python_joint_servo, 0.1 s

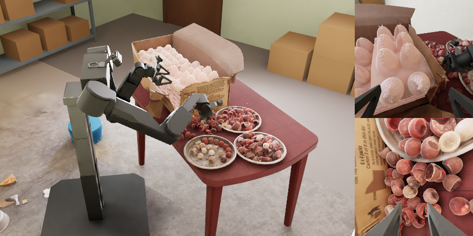R joints -57 1 65 -65 -76 -41 58, 548 97 81, 23 43 -87, 20 -90 -39, 37. L joints 6 -8 6 142 9 2 -80, 360 240 264, 93 1 -37, 0 -100 -1, 99. Camera 172 -1542 1217, 11 82 -56, 99 -13 0
right.servo_j([-0.998, 0.018, 1.127, -1.129, -1.326, -0.708, 1.007])
right.gripper.move(0.037)
left.servo_j([0.100, -0.136, 0.101, 2.484, 0.159, 0.037, -1.398])
left.gripper.move(0.099)

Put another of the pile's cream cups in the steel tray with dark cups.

right.servo_j([-0.940, 0.007, 1.068, -1.148, -1.345, -0.740, 0.945])
right.gripper.move(0.038)
